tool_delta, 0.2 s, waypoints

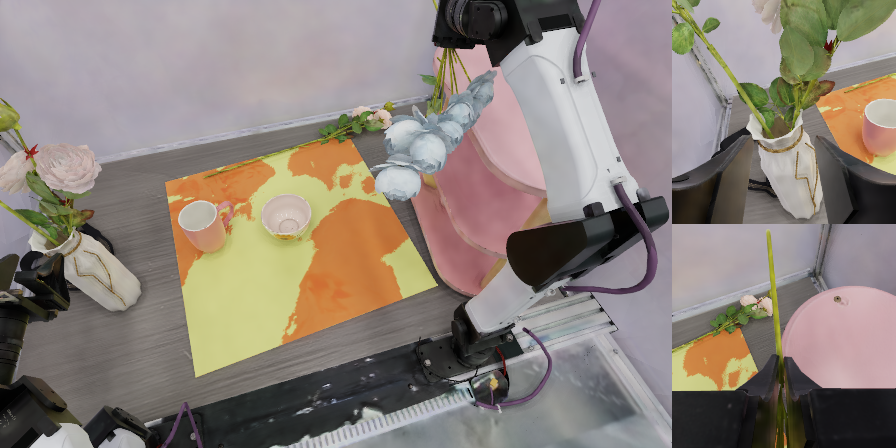R 181 310 602, 5 36 93, 100 3 -7, 4. L -433 451 252, -14 -10 98, 97 20 16, 49. Camera 736, 0 82 57, 100 0 0

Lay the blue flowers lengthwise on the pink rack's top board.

R495511522510493493496 L500500500500500500501
